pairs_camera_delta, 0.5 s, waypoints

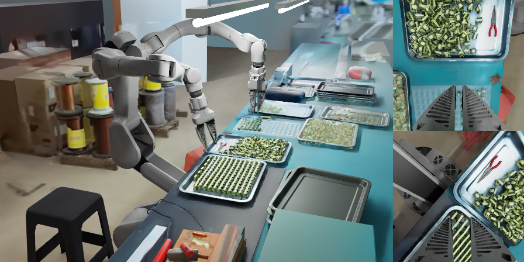R 65 58 1910, 27 91 31, 89 -36 29, 41. L 320 -114 2175, 3 91 42, -94 -12 32, 15. Camera 800, 0 -94 -34

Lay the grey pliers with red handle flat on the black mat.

R: position x=+16 y=-7 z=+37 rotation rx=+22.9 ry=+30.8 rz=+21.6 grip=+2 | L: position x=+18 y=-9 z=+5 rotation rx=+0.1 ry=+0.3 rz=-0.1 grip=+1
